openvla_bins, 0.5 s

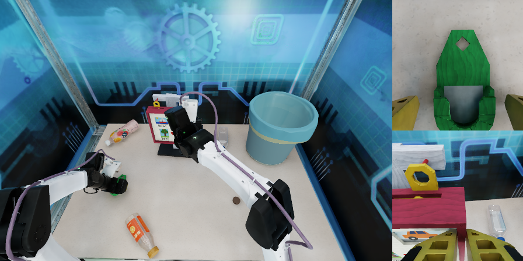R -19 -42 731, 10 -40 91, 99 5 -9, 7. L -369 250 848, 7 39 92, 98 14 -14, 80. Camera 807, -1 -69 -72

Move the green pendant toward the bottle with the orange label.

128 128 128 128 128 128 0 128 128 128 127 128 128 220
